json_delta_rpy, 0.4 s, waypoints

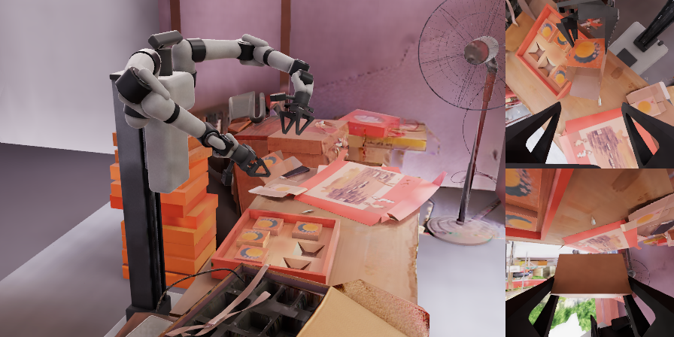R 362 -46 201, 58 55 -60, -64 77 8, 79. L 429 63 309, -15 -44 -89, -71 67 -21, 89. Camera 906 -1661 824, -32 88 -34, 94 34 0

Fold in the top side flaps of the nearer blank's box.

{"right": {"position": {"x": -5.6, "y": -14.1, "z": -8.1}, "rotation": {"roll": -0.1, "pitch": -6.8, "yaw": 6.2}, "grip": 0.85}, "left": {"position": {"x": 3.9, "y": -16.6, "z": -4.8}, "rotation": {"roll": -2.6, "pitch": 8.7, "yaw": 1.2}, "grip": 1.00}}
